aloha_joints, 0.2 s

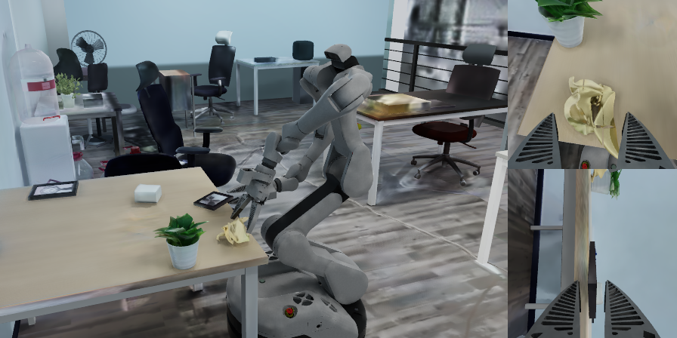R joints -104 -14 -16 -88 -83 -6 -38, 289 -140 7, 98 21 0, 0 0 100, 44. L joints -41 58 148 -129 -134 -9 52, 360 241 64, 46 7 -88, 15 -99 0, 119. Base. Camera 832 1707 846, -32 -88 -34, -94 34 0
[-0.712, 1.019, 2.582, -2.247, -2.330, -0.163, 0.910, 0.99, -1.816, -0.240, -0.274, -1.542, -1.448, -0.098, -0.668, 0.36, 0.000, 0.000, 0.000]

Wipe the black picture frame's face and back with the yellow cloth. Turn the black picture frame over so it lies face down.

[-0.672, 0.947, 2.593, -2.174, -2.349, -0.198, 0.851, 0.99, -1.810, -0.239, -0.275, -1.540, -1.448, -0.098, -0.664, 0.37, 0.000, 0.000, 0.000]
